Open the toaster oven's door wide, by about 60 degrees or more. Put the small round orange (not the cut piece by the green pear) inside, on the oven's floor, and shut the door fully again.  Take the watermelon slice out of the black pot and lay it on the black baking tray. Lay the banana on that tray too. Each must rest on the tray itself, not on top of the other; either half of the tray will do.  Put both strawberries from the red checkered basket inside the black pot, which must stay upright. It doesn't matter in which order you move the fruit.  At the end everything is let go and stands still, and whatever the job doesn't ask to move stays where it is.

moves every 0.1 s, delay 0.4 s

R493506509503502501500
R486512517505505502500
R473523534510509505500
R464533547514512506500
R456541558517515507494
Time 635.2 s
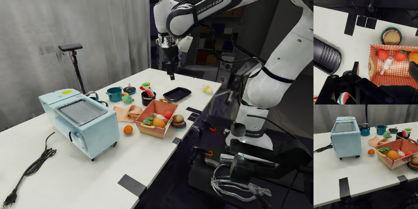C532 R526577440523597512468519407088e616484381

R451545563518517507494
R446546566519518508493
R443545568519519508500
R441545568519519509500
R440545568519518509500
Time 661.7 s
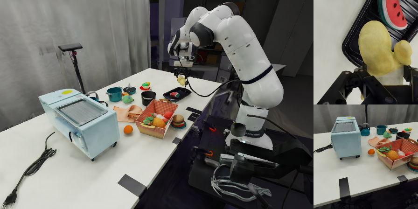C532 R551624537499600500403499524060e562513426

hold
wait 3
R500510497
R499520496
R499538496500499501490
R499553497501498501490
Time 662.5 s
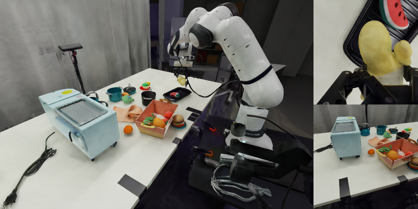C532 R552624537500600500403501523060e561514426

R499558502502498502490
R500557506502498502490
R500547508503498502490
R499536510503499503490
R497522511503499504490
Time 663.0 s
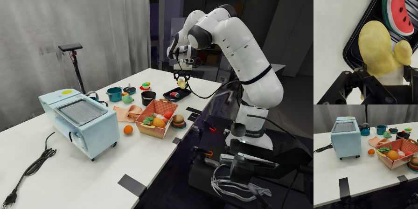C532 R552632534502600497403502523060e560516427

R496512511503498504490
R496506512504498504490
R496505511504498504490
R496505510503499504520
R496506509503499504520
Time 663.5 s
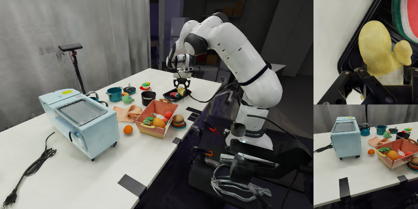C532 R553646533503600497403504523060e557523431

R498505508502499503520
R499504506502499502514
R499503503501499501505
R499502501
hold
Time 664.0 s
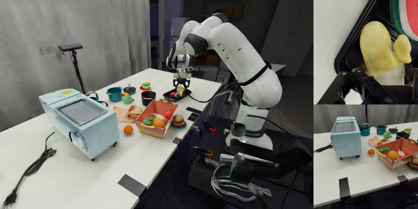C532 R552646535501600498403501522071e557523431

hold
hold
hold
hold
hold
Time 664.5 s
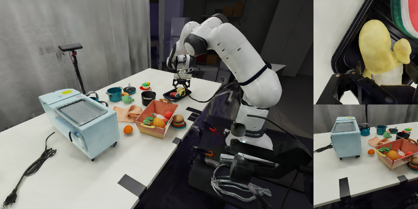C532 R552647536499600500402499521080e557523432

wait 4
R501486500
R501473500
R499454496
R497439489499501499500
R490434471496501497495
R485435455495503495495
R479439435494504493491
R475443421494505491495
R473449410493506490492
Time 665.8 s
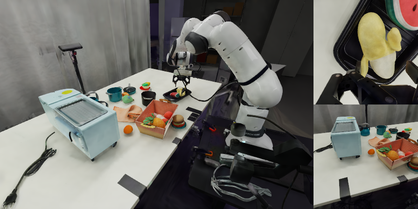C532 R551637539500600503402499520080e558520429

R472454405493506490500
R473463403493507490494
R474469403493507489500
R475479403493507489500
R475486404493507488500
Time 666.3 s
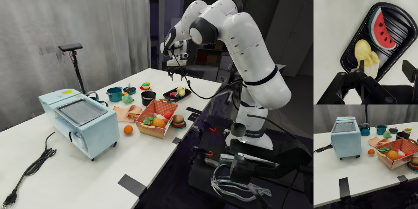C532 R539616520509600500403509522068e559507412

R476495405494507487500
R476499408495507486500
R477505411495507486500
R477509413496507486500
R477517417496507485500
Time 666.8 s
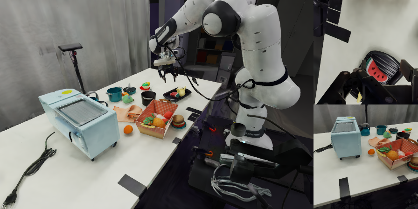C532 R523607487521598494406522525064e563499394

R476522419497507485500
R476525427497507486500
R476526435498507486500
R481521450499506488500
R486515463500506490500
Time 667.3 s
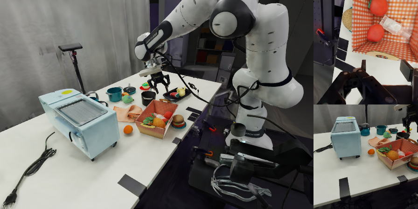C532 R509612453534593486411536527064e562500383

R494506479500505492500
R499498489500505494500
R503493495500505496500
R504492497500505497500
R504492497500504497500
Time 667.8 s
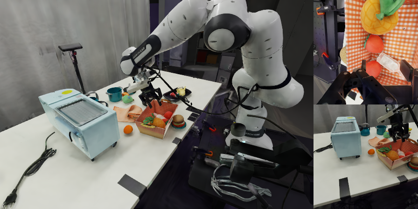C532 R500622432543589483416546529064e554507376

R505492496500504497500
R504492497500503497500
R503494498500502498500
R502496499
R502498500
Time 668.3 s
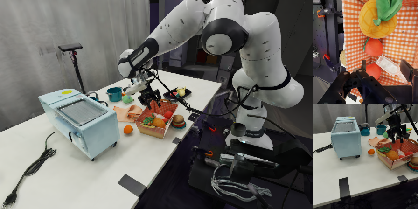C532 R499623430545588483418548530064e552509376

hold
hold
R507510498
R512521496500498500500
R521539492
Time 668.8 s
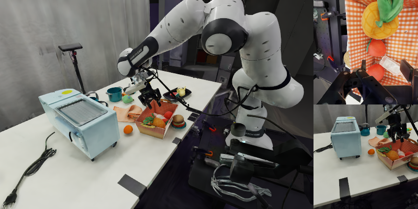C532 R500621430546587481420550533064e552509376

R527556488500496500500
R528561488501496501500
R526559489501496502500
R521549493501496503500
R516540496500496503500
R509527499500497504500
R503518501500497504500
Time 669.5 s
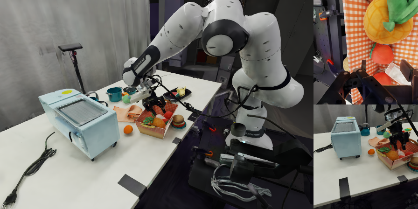C532 R508633426549585481421552532064e552510374

R500512502500497504500
R499510502500497504500
R499509502500497504500
R499509501500498504500
R501508501500498503500
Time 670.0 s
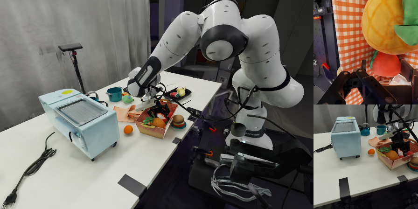C532 R513643424550585482421553532064e550512372

R501506500
R501503500
hold
hold
hold
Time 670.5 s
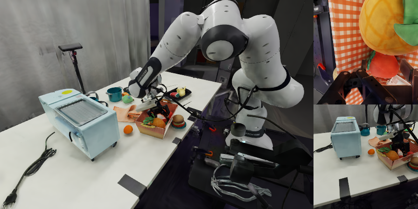C532 R513645424547586483419550530064e550512372

hold
R501500501500500499460
R501500501500500499460
R501500501500500499460
R500499501500500499460
R499499500500500500460
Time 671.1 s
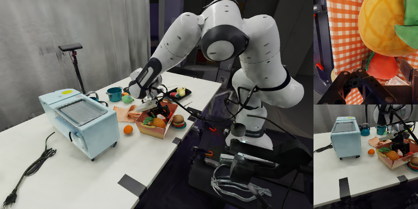C532 R513645424547587483418550530064e550512372

R499499500500500500460
R499499500500500500460
hold
hold
hold
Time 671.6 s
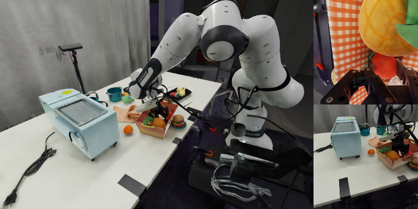C532 R513646424547587483419550530043e550512371

hold
R493487503
R487476505
R476455509
R469438512
R467429523499499502490
R468426533499499504490
R474433551499499510490
R479441566498498514490
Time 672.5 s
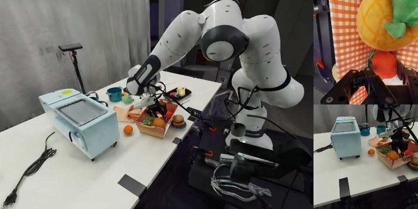C532 R508640426546587483418549530043e550511372

R483456580497497518490
R484469587496496520490
R480487590496495522490
R474501590497495524490
R472515583498495523490
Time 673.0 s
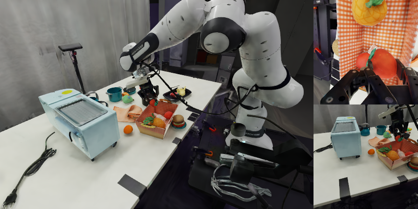C532 R496618442535592484412539528043e553508379

R472525578499495521490
R476527562499495515490
R479526549500496511490
R483518530501497506490
R485510517501498504490
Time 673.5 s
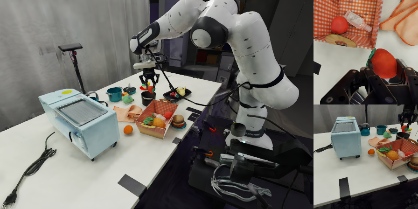C532 R491612472511597480404515522043e553508395

R488504508
R490501505
R493500505
R495501505
R496502505
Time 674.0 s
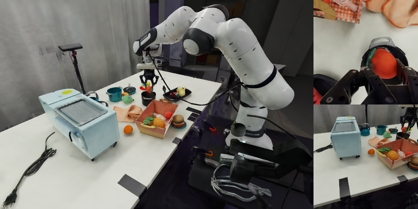C532 R486620488498598478402502517043e548516407

R498502504
R499501502
hold
hold
hold
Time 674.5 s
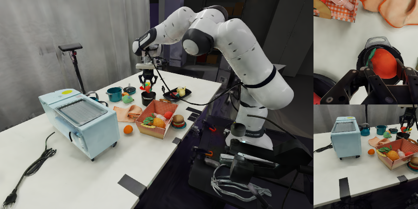C532 R484620489497598479401500517043e548517407

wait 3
R500509500
R500519501
R500534501
R500547502
R502550502
R503547502
R503536501
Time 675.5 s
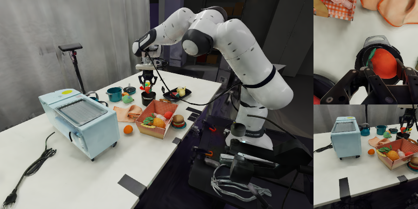C532 R484621490496598479401500517043e548517408

R502527501
R500514501
R500505501
hold
R499498501
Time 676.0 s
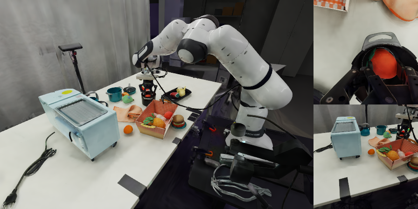C532 R484639490498598479402501518043e543525410

R499498500500499501515
R499499500500499501515
R500499500500500501515
R500499500500500501510
hold
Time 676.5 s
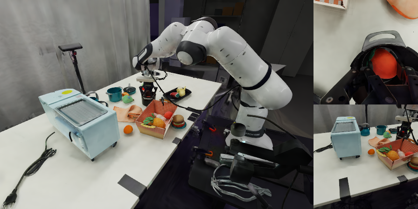C532 R484642490498598480402501518043e543526411

hold
hold
hold
hold
hold
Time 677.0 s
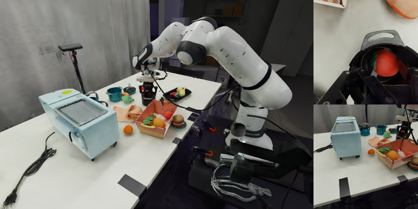C532 R483642490497598480402500518058e543526411

hold
hold
hold
hold
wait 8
R500489499
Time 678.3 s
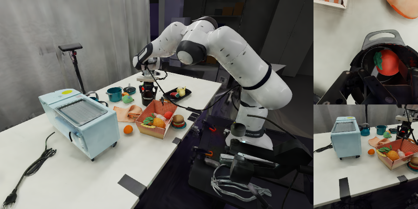C532 R484641490497598480402500518058e543526411

R500477500
R503459496500500498500
R507445492500501495500
R518440477500504489500
R525441464500507484500
R534452447501510478505
R539463437503512473505
R545480429504513469500
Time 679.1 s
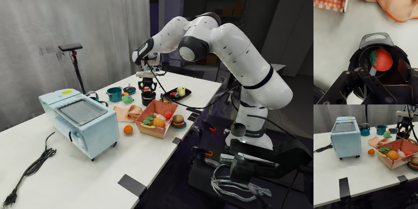C532 R482631490496598481401499517058e545521408

R548492425505515467500
R547504432506514469500
R545511441507514471500
R538510459506511476500
R531507473506510480500
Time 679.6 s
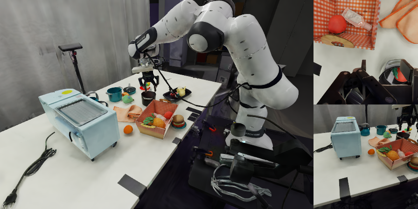C532 R490617473515597481405519525063e550511396

R522499492505507486500
R514494503505505490500
R509491509505504493500
R507489510505503494500
R506489510505503494500
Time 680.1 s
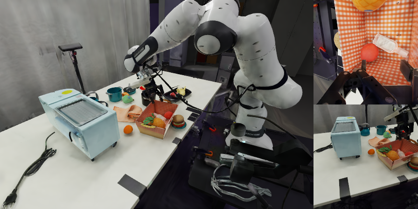C532 R504623446542589481419546537063e550510382

R505490509504503494500
R503491507504502495500
R500494505503501496500
R498497504502500498500
R498500502
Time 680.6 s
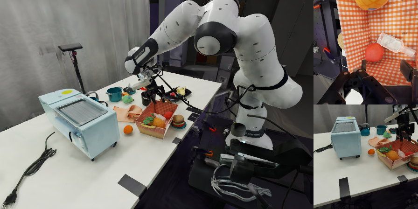C532 R506623446544588481422548540063e550510381

R499501502
hold
hold
hold
hold
